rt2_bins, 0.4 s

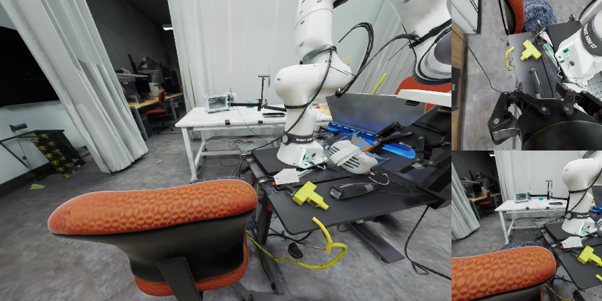R -245 -105 131, 19 42 -89, 96 -25 9, 87. Camera -469 408 364, 87 -14 -48, -19 -98 -5

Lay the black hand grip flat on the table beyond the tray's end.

0 130 112 127 126 127 148 2
